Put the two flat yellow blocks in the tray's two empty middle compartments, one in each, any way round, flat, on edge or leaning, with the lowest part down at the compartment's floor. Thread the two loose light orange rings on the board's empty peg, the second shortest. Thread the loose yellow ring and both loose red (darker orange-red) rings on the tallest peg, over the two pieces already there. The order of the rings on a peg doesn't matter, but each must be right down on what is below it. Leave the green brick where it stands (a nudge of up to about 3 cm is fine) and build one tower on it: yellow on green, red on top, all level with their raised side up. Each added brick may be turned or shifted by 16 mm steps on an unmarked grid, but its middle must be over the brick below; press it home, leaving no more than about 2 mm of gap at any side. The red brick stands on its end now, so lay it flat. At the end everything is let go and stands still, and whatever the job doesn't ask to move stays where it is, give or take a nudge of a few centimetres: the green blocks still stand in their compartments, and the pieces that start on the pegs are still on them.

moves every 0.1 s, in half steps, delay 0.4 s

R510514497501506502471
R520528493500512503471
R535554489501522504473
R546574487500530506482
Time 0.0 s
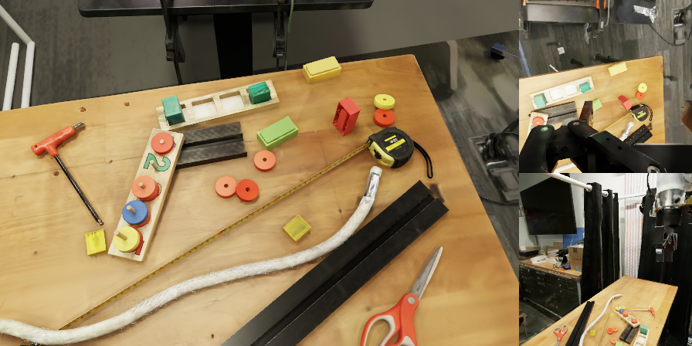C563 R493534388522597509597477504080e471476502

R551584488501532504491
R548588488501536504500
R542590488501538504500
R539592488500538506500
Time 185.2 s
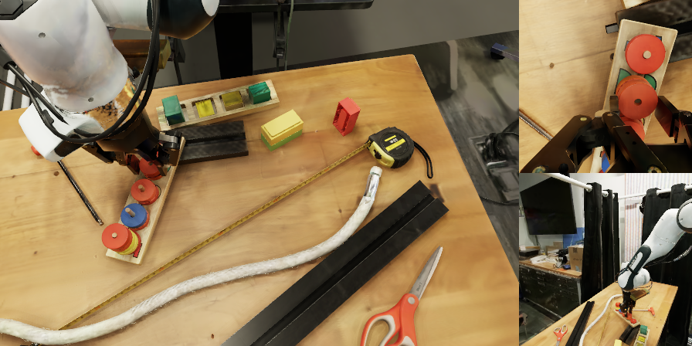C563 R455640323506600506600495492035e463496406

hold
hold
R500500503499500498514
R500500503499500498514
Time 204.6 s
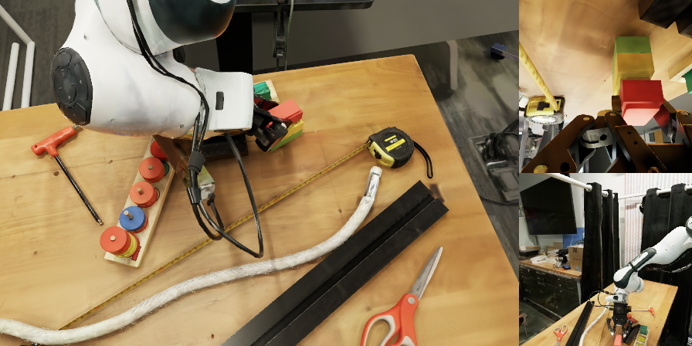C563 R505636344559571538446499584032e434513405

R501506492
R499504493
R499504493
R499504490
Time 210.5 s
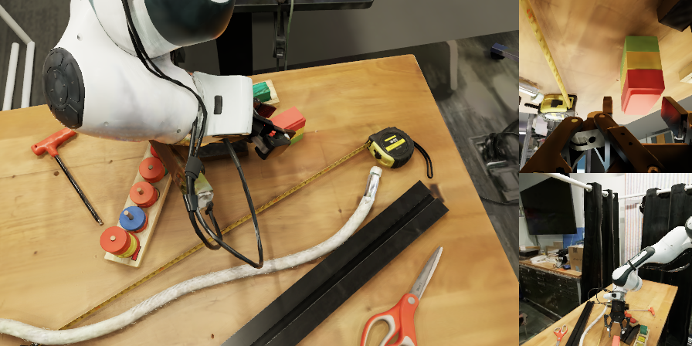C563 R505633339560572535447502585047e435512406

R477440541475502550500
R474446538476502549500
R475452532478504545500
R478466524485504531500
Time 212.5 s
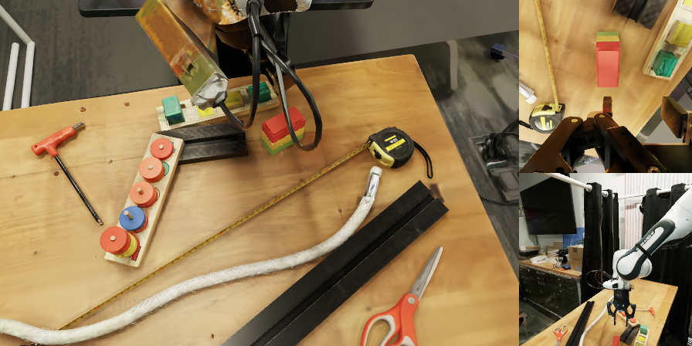C563 R501614345524596514447500585047e457480427

hold
hold
hold
hold
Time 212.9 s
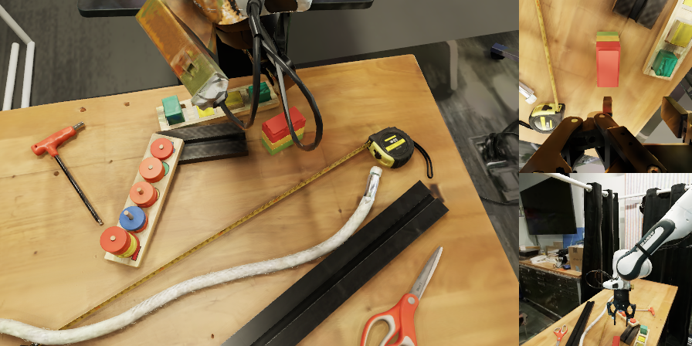C563 R501614346524596514447500585047e457480427

hold
hold
hold
hold
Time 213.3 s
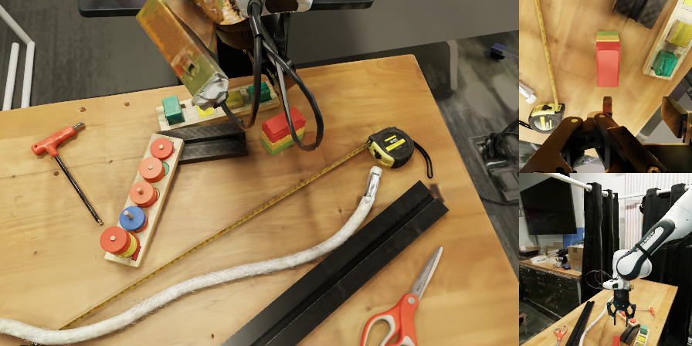C563 R501614346524596515447500585047e457480427

done
